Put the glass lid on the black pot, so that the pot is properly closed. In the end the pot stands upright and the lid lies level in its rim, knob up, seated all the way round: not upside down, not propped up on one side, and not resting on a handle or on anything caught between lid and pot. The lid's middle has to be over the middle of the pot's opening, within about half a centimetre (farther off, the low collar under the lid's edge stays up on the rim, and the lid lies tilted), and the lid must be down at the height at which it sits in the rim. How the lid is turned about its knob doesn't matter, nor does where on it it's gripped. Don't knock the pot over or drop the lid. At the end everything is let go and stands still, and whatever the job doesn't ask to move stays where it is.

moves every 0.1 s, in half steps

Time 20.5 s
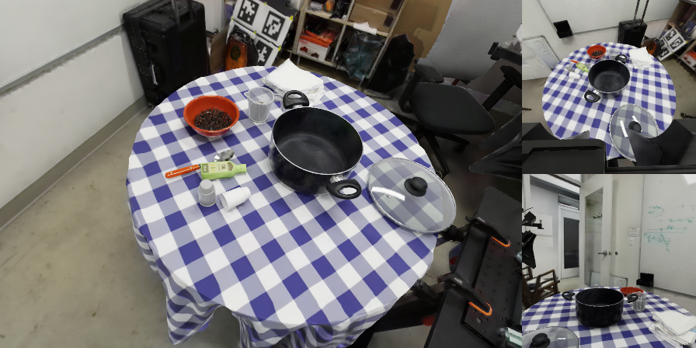C554 R603576322441565548565502576073

R511514510503504501500
R519530521504506502500
R534552534507512505500
R543572542506514503500
R535564535506510503500
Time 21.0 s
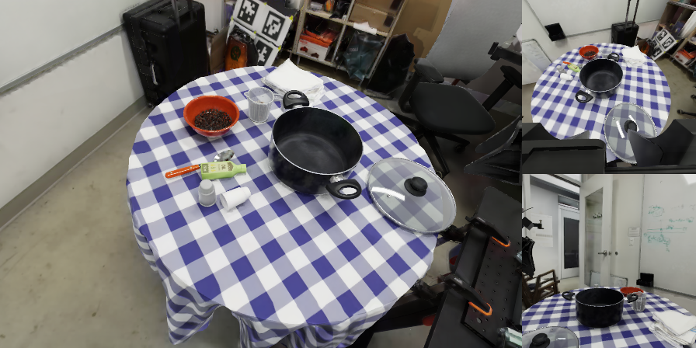C554 R609584327444563554570501571073

R528558539508510507500
R524554541512508509500
R527556542512510509500
R528564544512510509500
R524564546515510510500
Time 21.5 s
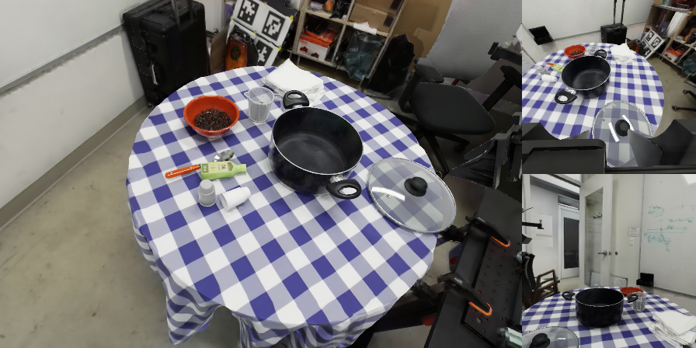C554 R616596334448558562577501564073

R522562542515510510500
R521564543515510510500
R516566544514510508500
R514568540511510507500
R510554529507506505500
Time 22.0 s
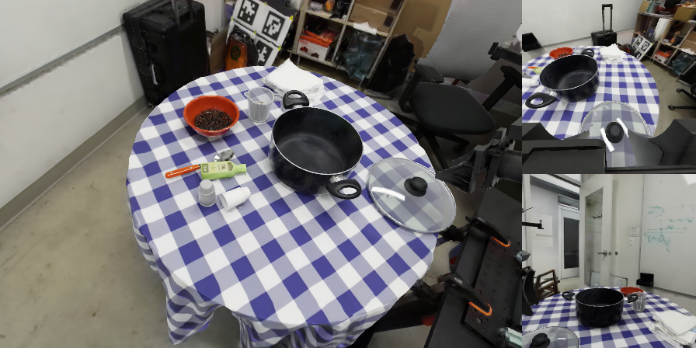C554 R621609341451552570582500557073

R505542525508506507500
R503534521508506507500
R505540516506506503500
R508544509503506501500
R509540508501506502500
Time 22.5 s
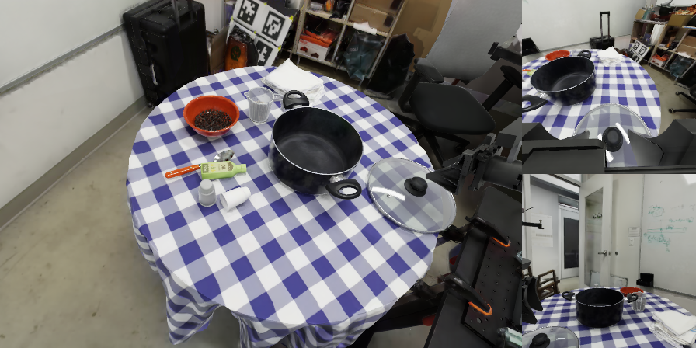C554 R620614345450546573583500556073

R510532506501506502500
R511532503500506500500
R510534501498506501500
R512540500497508499500
R512542497496508498500
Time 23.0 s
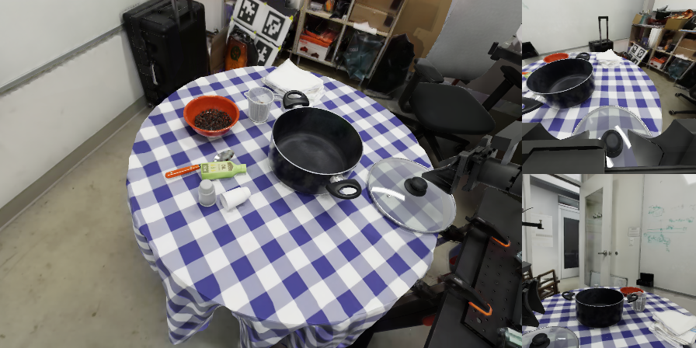C554 R620616346451543575584500555073

R511536496496506498500
R510528494496504498500
R510526494495504499500
R511526491494504497500
R510530489493504495500
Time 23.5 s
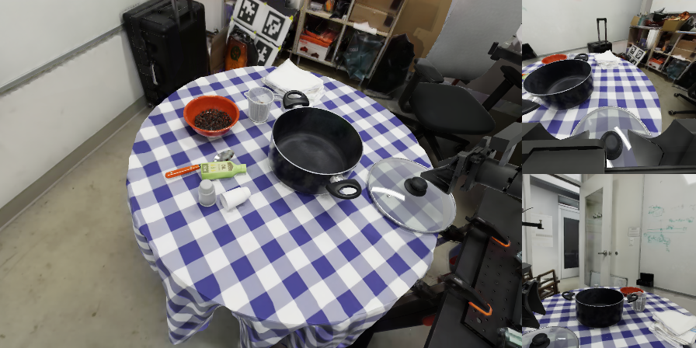C554 R620617347451542577585500553073

R512532488493502495500
R510528489493502495500
R508518493
R503506498
hold
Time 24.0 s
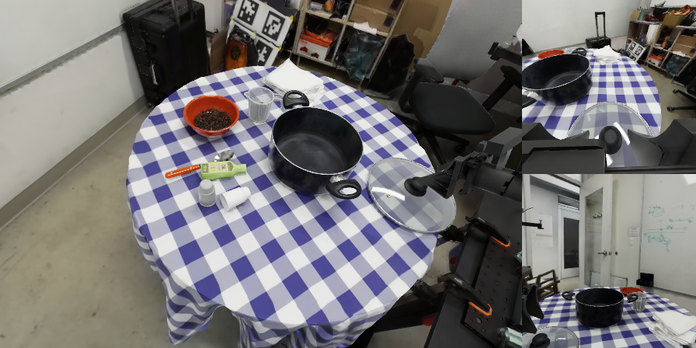C554 R621620346453545576585500553073

hold
R499514503
R499524505
R498534508
R497530511
R496518514505500504500
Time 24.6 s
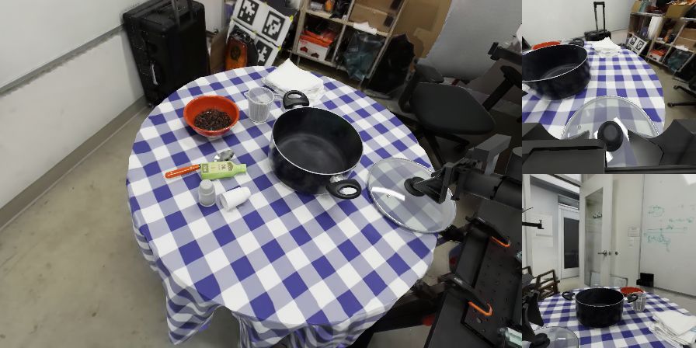C554 R621627346454549574585500552073

R495504515507500505500
R495496515508500507500
R494498513507500505500
R494504510507500505500
R496506509505500504500
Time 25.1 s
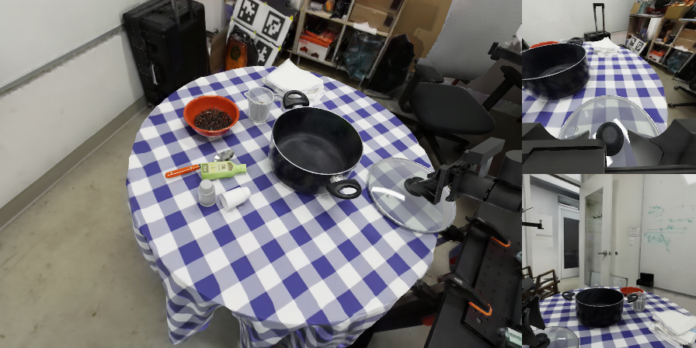C554 R621630347454548575585500552073

R497504506
R496500509505500504500
R496496509506500503500
R497496506
R499492505
